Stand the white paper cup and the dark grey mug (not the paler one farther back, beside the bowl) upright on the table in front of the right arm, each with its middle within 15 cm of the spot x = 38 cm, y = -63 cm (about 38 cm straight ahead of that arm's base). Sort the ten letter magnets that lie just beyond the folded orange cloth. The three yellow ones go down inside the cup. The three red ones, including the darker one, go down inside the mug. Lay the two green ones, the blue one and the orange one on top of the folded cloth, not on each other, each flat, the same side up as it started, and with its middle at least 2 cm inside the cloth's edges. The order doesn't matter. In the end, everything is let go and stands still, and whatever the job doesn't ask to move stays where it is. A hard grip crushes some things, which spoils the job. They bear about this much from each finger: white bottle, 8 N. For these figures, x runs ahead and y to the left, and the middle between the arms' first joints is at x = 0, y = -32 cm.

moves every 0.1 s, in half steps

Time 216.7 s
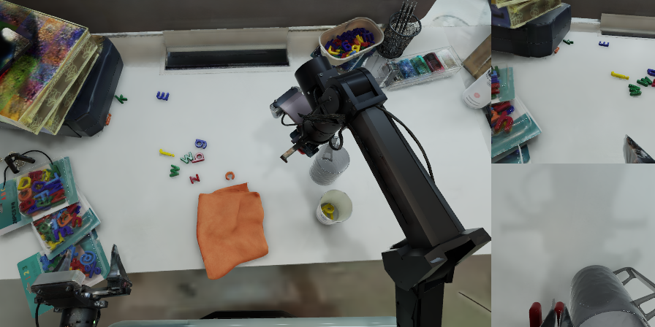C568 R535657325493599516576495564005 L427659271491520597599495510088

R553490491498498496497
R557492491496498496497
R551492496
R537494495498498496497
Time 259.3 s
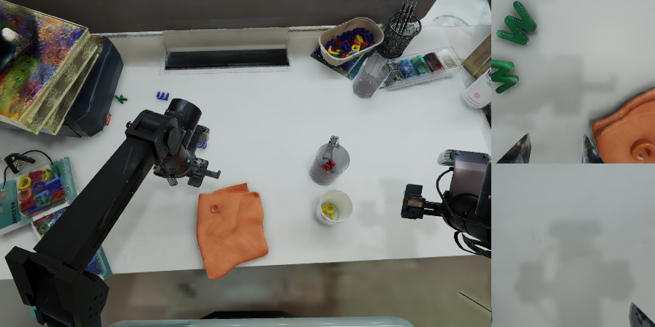C568 R592648294508586550599499486088 L468672313502600504597500475035

L462506525492484503500
L468506519492486501500
L475506514494488501500
L479506510494492501500
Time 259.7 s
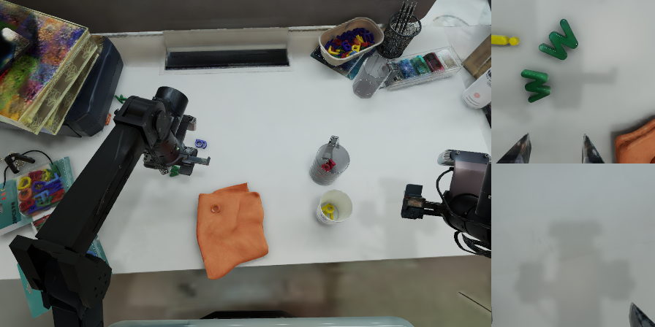C568 R592648294508586550599499486088 L462672318501600502598500482035

L483506509494494501500
L485506507494494501500
L486506505496494502500
L488506505496494502500
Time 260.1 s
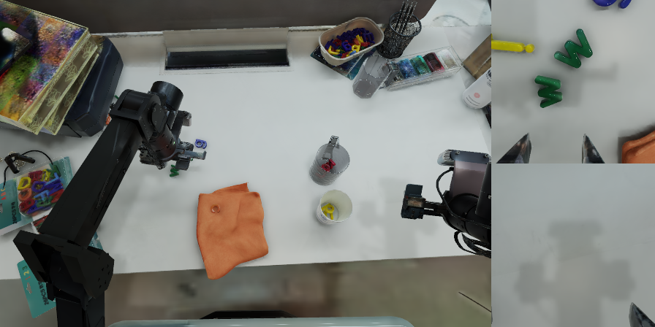C568 R592648294508586550599499486088 L460672320500600501599500485035

L486506505496494502500
L488506503496494502500
L492506499496496500500
L498506496
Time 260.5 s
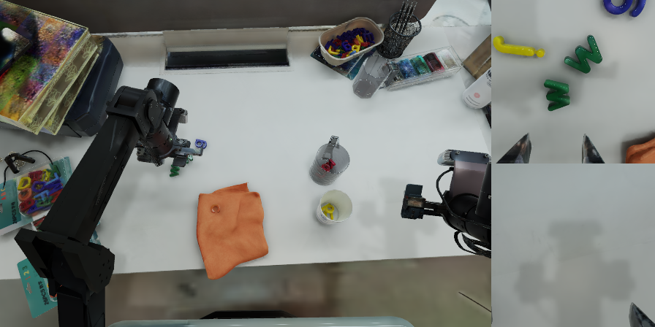C568 R592648294508586550599499486088 L459672321500600501599500488035

L498506496
L498508496
L498506496
L498506496
L498504498
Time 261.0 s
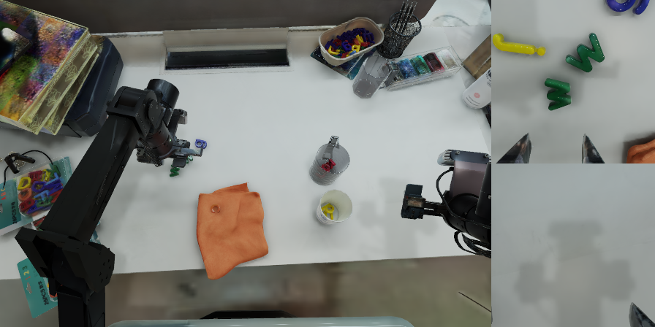C568 R592648294508586550599499486088 L458673321500600500599500488035

hold
hold
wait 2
L500522502
L500540502
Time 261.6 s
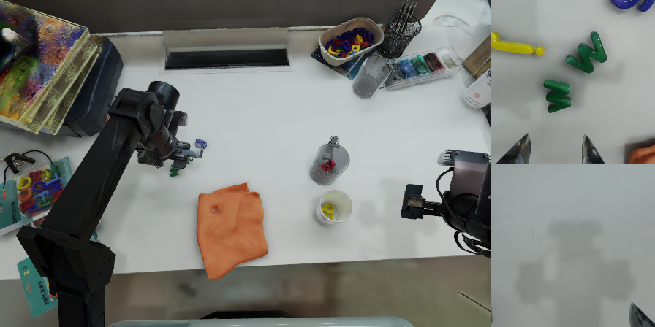C568 R592648294508586550599499486088 L458676320500600498599500488035

L500534504
L499526508
L499524506
L500524504
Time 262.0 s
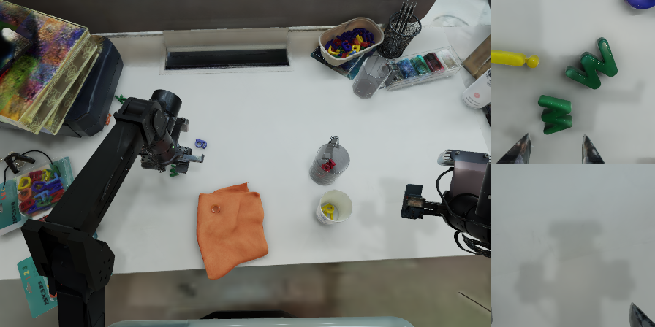C568 R592648294508586550599499486088 L458682320500600498599500489035

L499518506
L499510506
L500510504
L500514500
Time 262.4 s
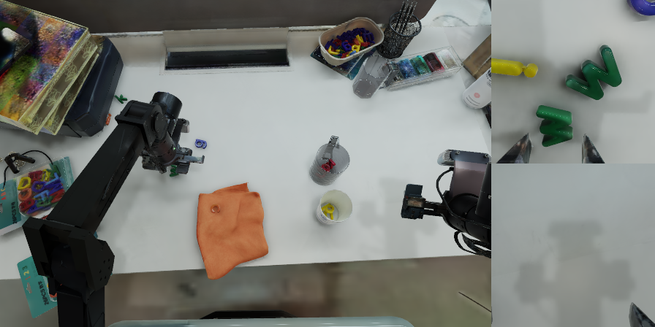C568 R592648294508586550599499486088 L458684321500600499599500489035

L500518500
L500518502
L500512504
L500506502
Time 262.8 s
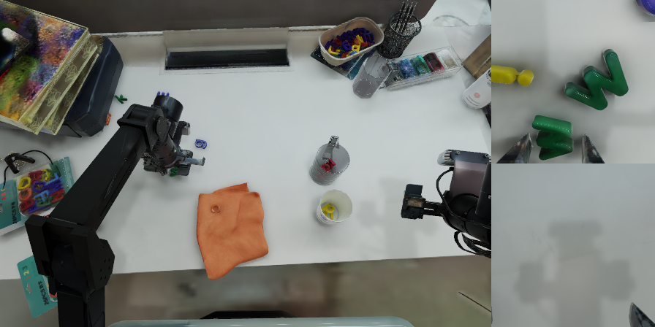C568 R592648294508586550599499486088 L458686321500600499599500489035

hold
hold
hold
hold
hold
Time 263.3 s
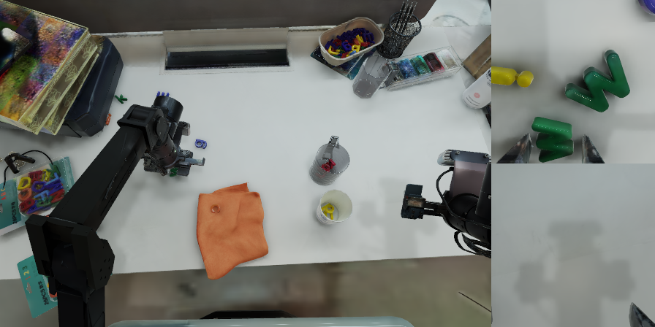C568 R592648294508586550599499486088 L458687321500600499599500489035

hold
hold
L500500500500500500480
L500500500500500500480
L500500500500500500489
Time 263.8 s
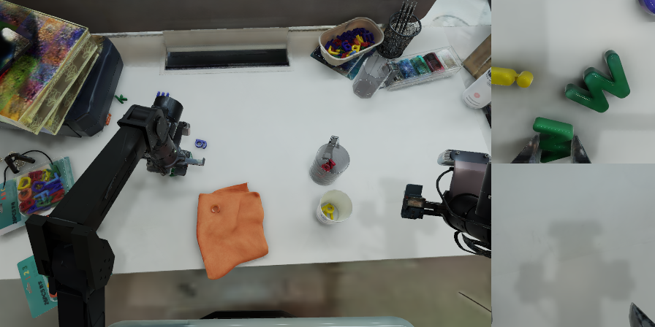C568 R592648294508586550599499486088 L458687321500600499599500489021

L500500500500500500495
L500500500500500500495
L500500500500500500494
L500476500500500500505
L500452500
L500442500
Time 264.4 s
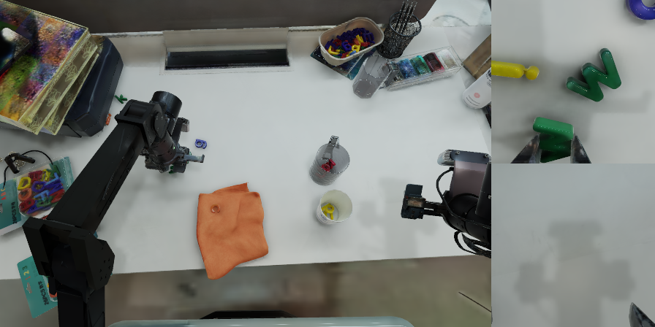C568 R592648294508586550599499486088 L458682321500600500599500489021

L500446496
L501468494
L501488494
L500498496
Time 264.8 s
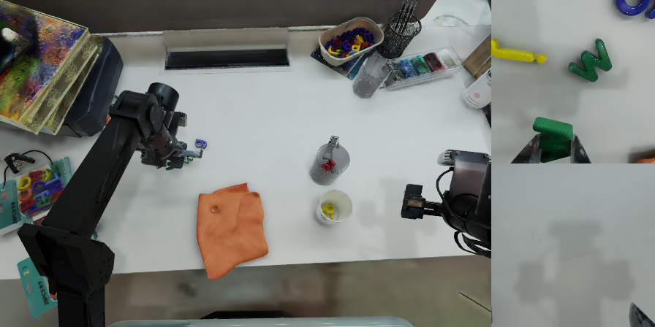C568 R592648294508586550599499486088 L458676321500600500599500489021

hold
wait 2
L526500482500502500500
L551500468500506500500
L544496476502506500500
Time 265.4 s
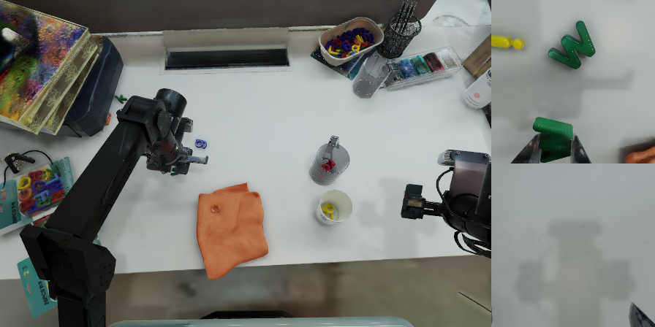C568 R592648294508586550599499486088 L463677317500600498599500486021

L548492478502506500500
L551494470502506500500
L559494463502508500500
L550494474504506500500
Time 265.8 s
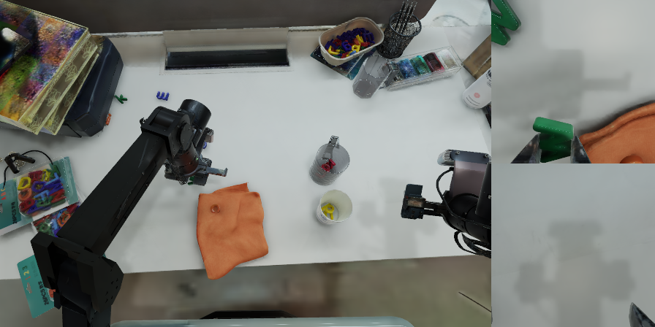C568 R592648294508586550599499486088 L473677311500600498598499480021

L548496476504504500500
L551496470502504500500
L559494463502506500500
L549494472502506500500
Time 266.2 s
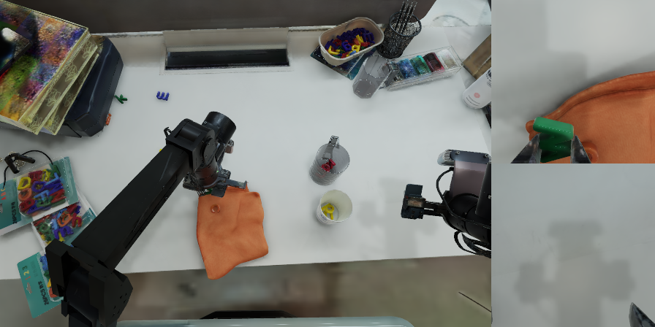C568 R592648294508586550599499486088 L484677305500600498597499475021

L546496474502506500500
L553496468502506500500
L557496465502506500500
L549496472502506500500
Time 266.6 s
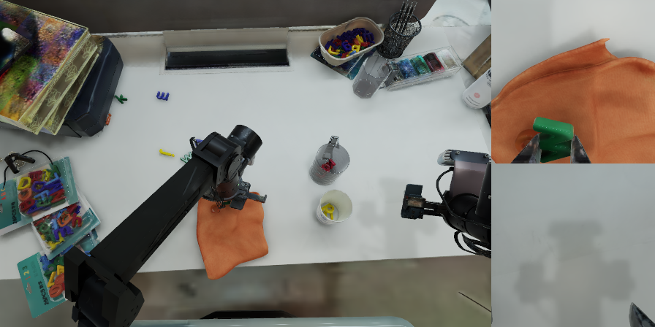C568 R592648294508586550599499486088 L494677298500600498595499470021

L536498481502504500500
L527500484502502500500
L525502484502502500500
L523504488
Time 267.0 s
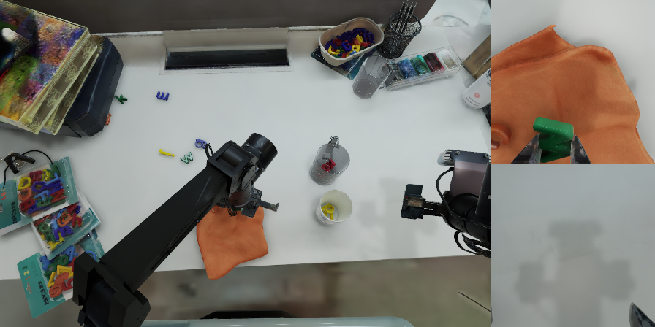C568 R592648294508586550599499486088 L499676295501600498595499468021

L515510491
L506516497
L504518498
L506516501
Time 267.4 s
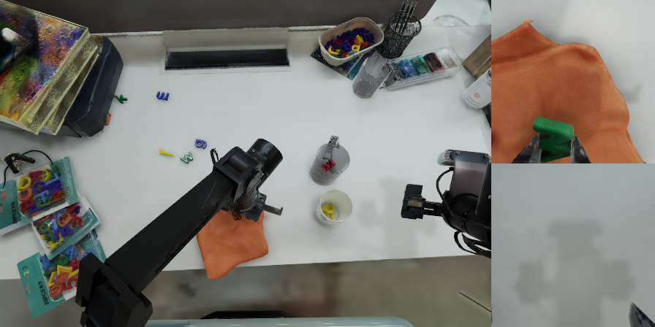C568 R592648294508586550599499486088 L501678294501600499595499467021

L504514500
L502514500
L500516500
L500512502500500502514
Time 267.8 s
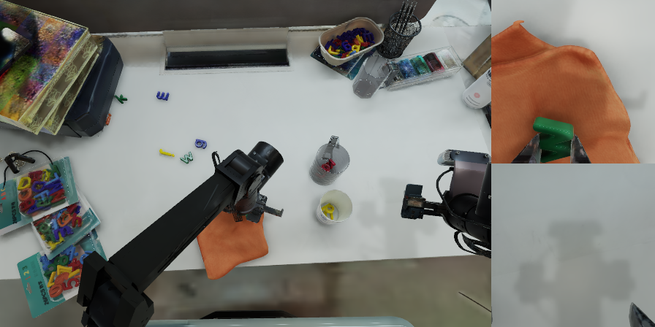C568 R592648294508586550599499486088 L501680294501600498595499468023

L500506502500500502507
hold
hold
hold
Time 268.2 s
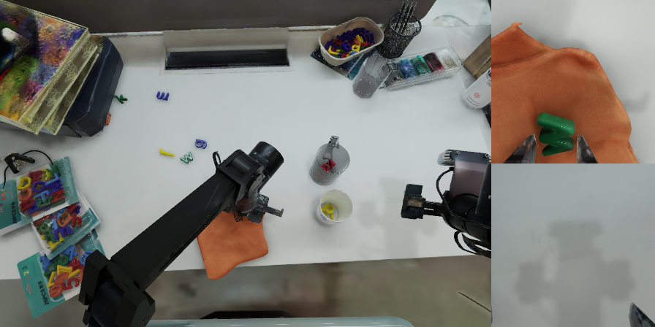C568 R592648294508586550599499486088 L501681294500600498595499468028

hold
hold
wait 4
L493476507
L485452515
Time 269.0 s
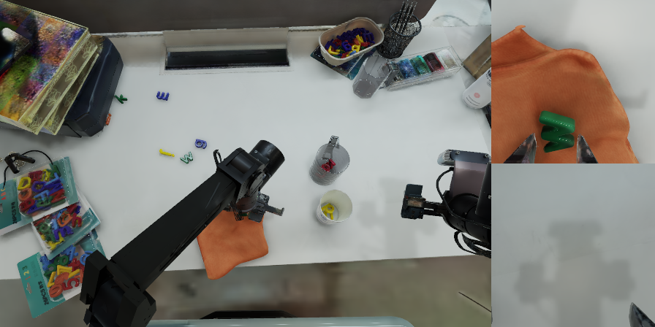C568 R592648294508586550599499486088 L501678295500600499595499467028

L465462533504512498500
L446484545504522498500
L443494553506526497500
L449496556508526495507
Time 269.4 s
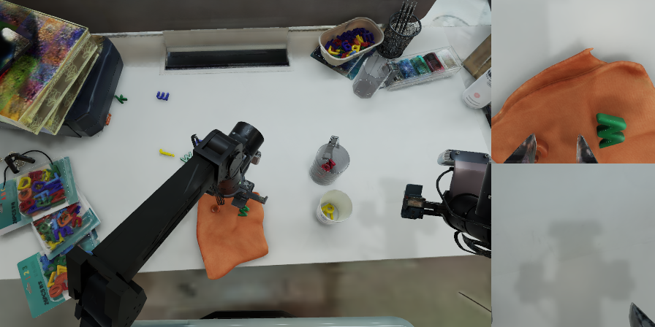C568 R592648294508586550599499486088 L492676303501600500591499458029

L451498556508526495507
L449500556508526495500
L466500539504518496500
L466504539504518496500
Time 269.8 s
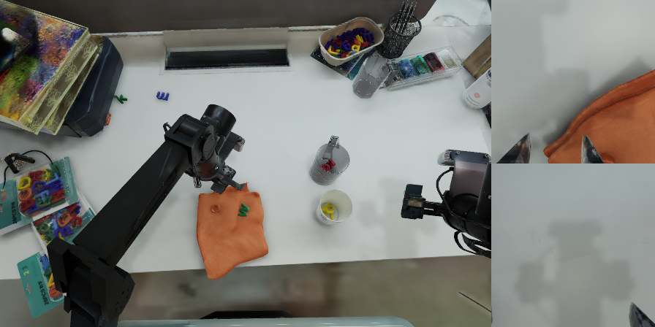C568 R592648294508586550599499486088 L483676312503600504585500447034

L460506545504522496500
L453506554506526495500
L464504541505516494500
L469504537505518494500
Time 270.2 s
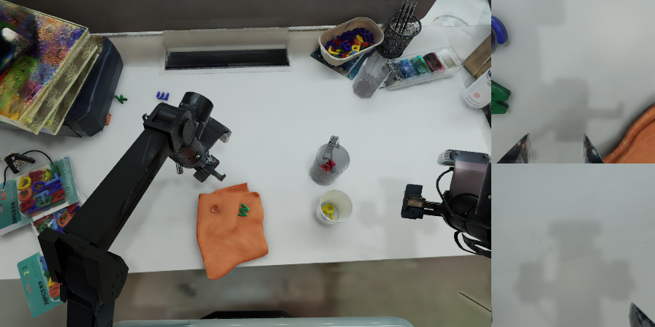C568 R592648294508586550599499486088 L474677320505600507579501439034

L466506543505524494500
L462508545505526494500
L467506531502518496500
L480512522502512496500
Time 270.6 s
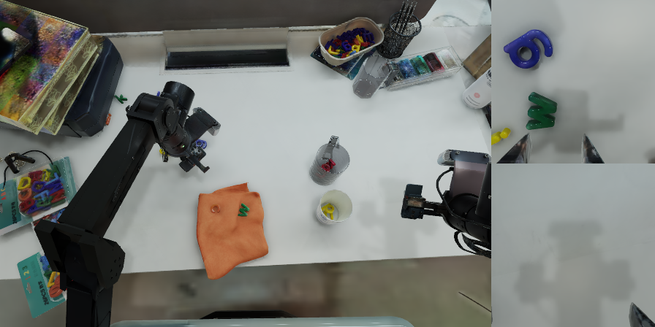C568 R592648294508586550599499486088 L467679327507599508572501430034

L486516519503510494500
L490520519503508494500
L493512515502506496500
L497514510
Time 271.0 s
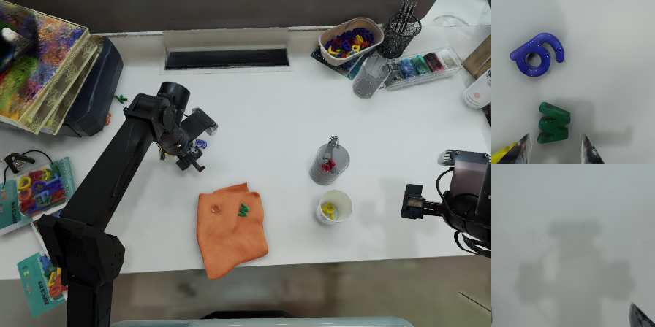C568 R592648294508586550599499486088 L465682329508599508569501427034

L503514506
L504516504
L504516504
L504516502
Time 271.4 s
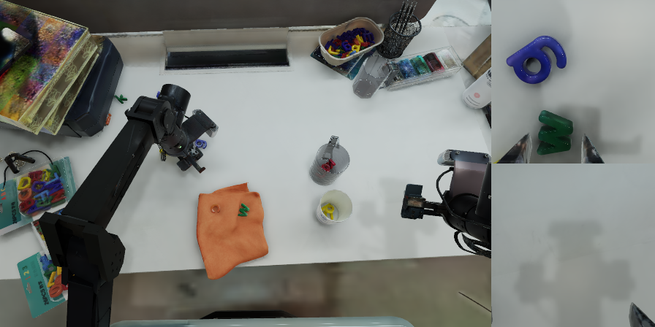C568 R592648294508586550599499486088 L465685330508599509568501427034

L504516502
L504510502
L504504504
L504502502
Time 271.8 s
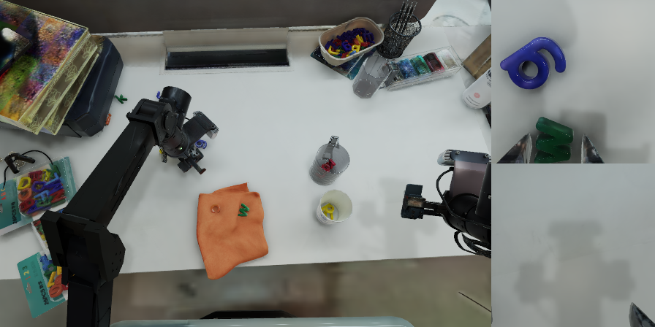C568 R592648294508586550599499486088 L465687330508599509568501427034

L504502502
L504502502
hold
hold
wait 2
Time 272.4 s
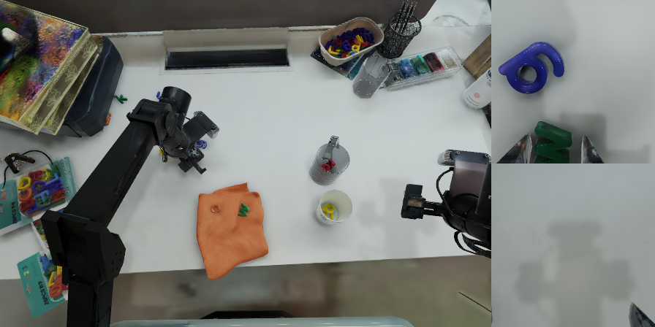C568 R592648294508586550599499486088 L466687330509599509568500427034

hold
hold
L500500500498500500481
L500500500498500500481
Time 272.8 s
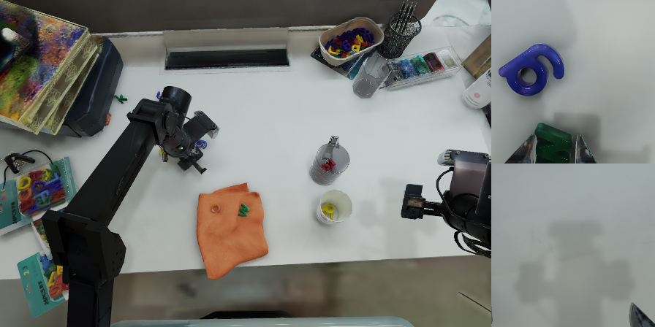C568 R592648294508586550599499486088 L466687330509599509568500427024

L498498498500500500489
L498500498500500500494
L498500498500500500494
L498498498498500500494
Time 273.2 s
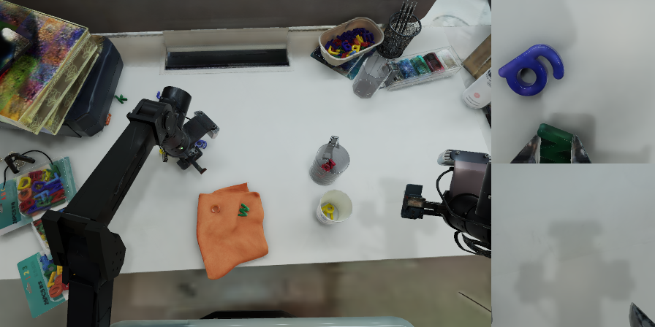C568 R592648294508586550599499486088 L466687330510599509568500426021

L498476498498500500504
L500452500
L502444502
L500450498
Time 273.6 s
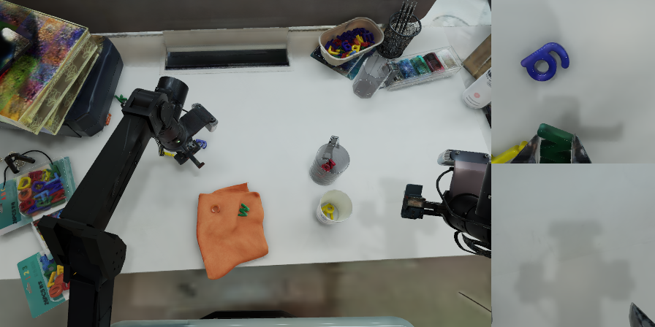C568 R592648294508586550599499486088 L466678331510599509568500426021

L501474494
L500490496
hold
hold
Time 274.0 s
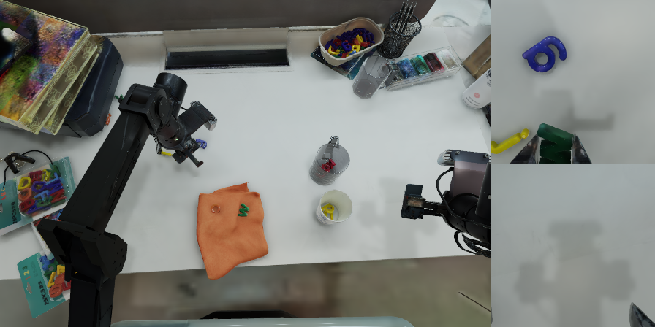C568 R592648294508586550599499486088 L466676330510599508568499426021

hold
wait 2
L514500475502502500500
L524500450502506500500
L531492439504506498500
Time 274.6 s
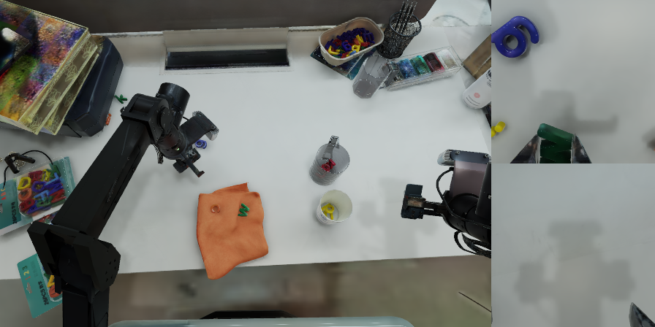C568 R592648294508586550599499486088 L467678323509599506566498425021

L537488441506508499500
L533492439504506498500
L521494462
L521492462504502500500
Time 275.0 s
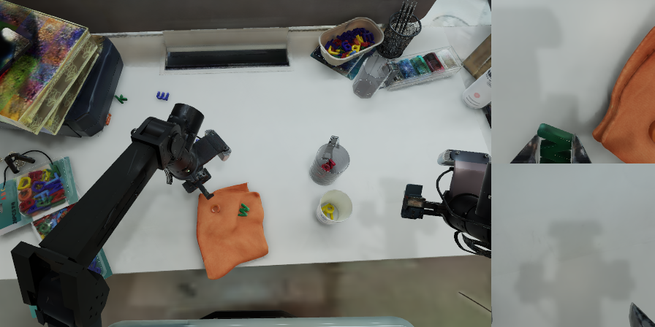C568 R592648294508586550599499486088 L474677312510599506562498422021

L527496448504504500500
L528494434504506500500
L522492460504504500500
L519494462504504500500
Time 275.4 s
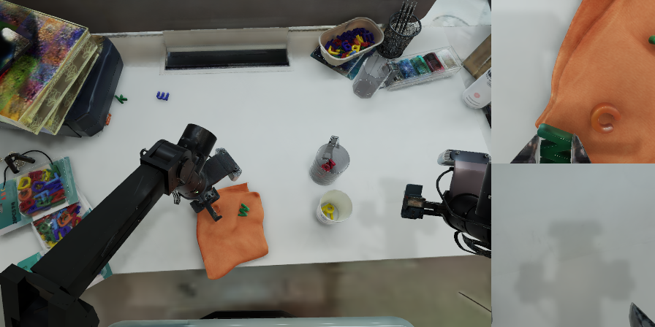C568 R592648294508586550599499486088 L479677301511599506558498419021

L523498448504504500500
L526496434504504500500
L524494458
L519496462502502500500
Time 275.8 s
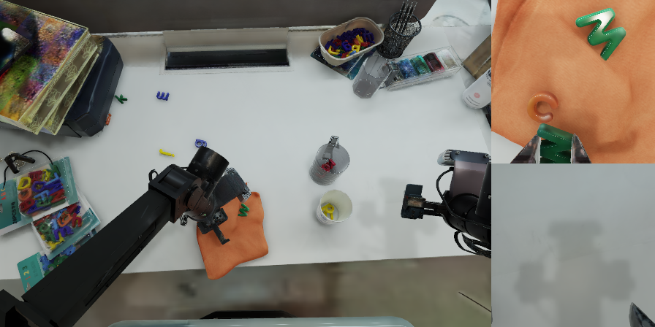C568 R592648294508586550599499486088 L483676291511599506555499417021

L520498452502504500500
L521498444502506502500
L520496460
L513500471504502500500
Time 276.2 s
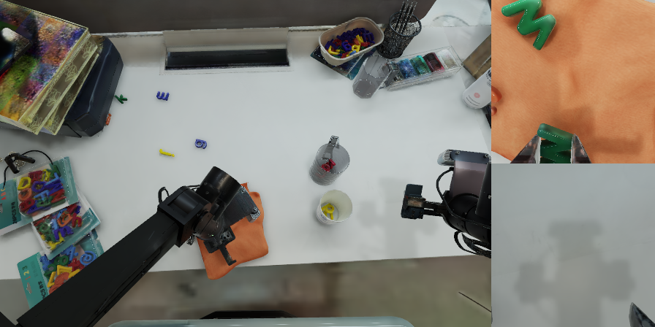C568 R592648294508586550599499486088 L487676281511599505551498414021

L510502475
L510504477
L507502485502500500500
L503506492
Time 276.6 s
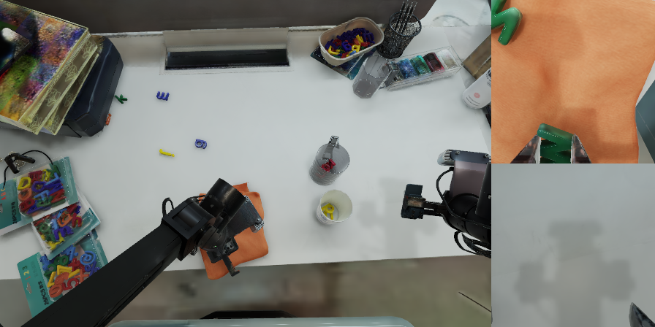C568 R592648294508586550599499486088 L489677277512599505550498414021

L500510496
L500512496
L502512498
L502508500
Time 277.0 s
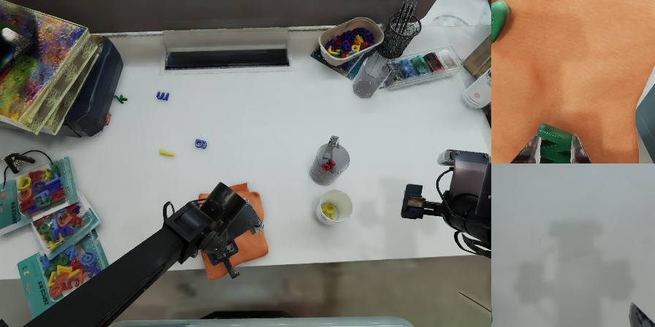C568 R592648294508586550599499486088 L489680276512599505551498414021

L500508502
L498512502
L498508502502498502514
L498506502502498502507
